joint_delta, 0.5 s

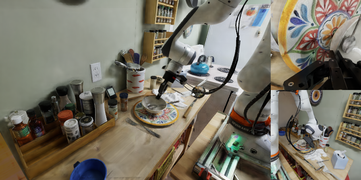R joints -17 0 12 -151 58 138 -72, 410 58 75, 7 55 -83, -31 81 50, 7. Camera 21 661 468, 63 -64 -45, -70 -71 4

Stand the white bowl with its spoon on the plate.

R493512492500499501484493
